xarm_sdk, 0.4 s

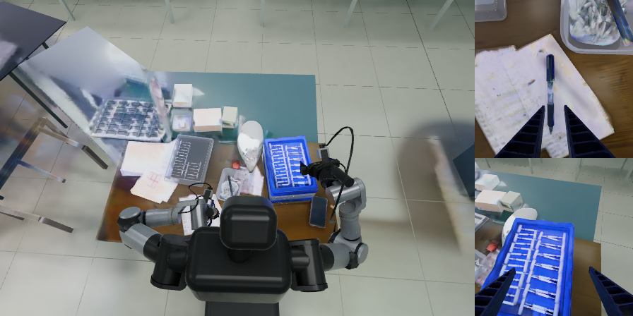R 442 -318 318, 79 22 -57, 26 -96 0, 103. L 267 159 56, 34 -5 -94, -16 -99 0, 29. Camera -108 -11 1381, 46 2 -89, 2 -100 -1
right.set_servo_cartesian([441.9, -318.4, 318.4, -179.7, -55.2, 15.0])
right.set_gripper_position(850)
left.set_servo_cartesian([266.9, 158.8, 56.1, -179.8, -20.0, -9.4])
left.set_gripper_position(237)

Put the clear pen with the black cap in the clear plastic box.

left.set_servo_cartesian([271.3, 165.1, 20.6, -179.9, -20.0, -9.9])
left.set_gripper_position(245)
